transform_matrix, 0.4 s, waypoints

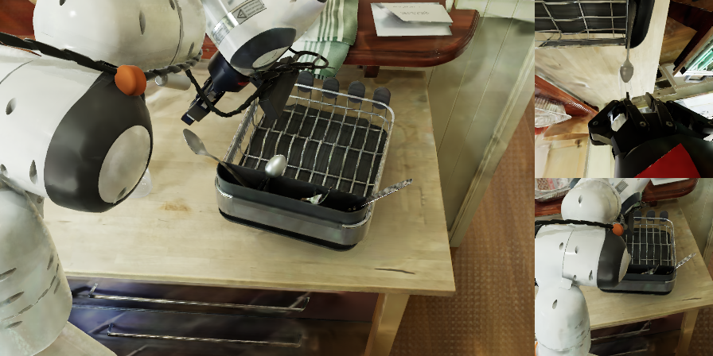R 514 86 290, -16 55 -82, -99 -11 12, 41. Camera -130 -340 1050, 57 25 -78, 40 -92 0
matrix: 0.026 -0.987 -0.157 0.514 -0.829 -0.109 0.548 0.086 -0.558 0.116 -0.821 0.290; gripper: 0.041

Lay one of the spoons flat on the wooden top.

matrix: 0.023 -0.980 -0.200 0.534 -0.881 -0.115 0.458 0.073 -0.472 0.166 -0.866 0.259; gripper: 0.061
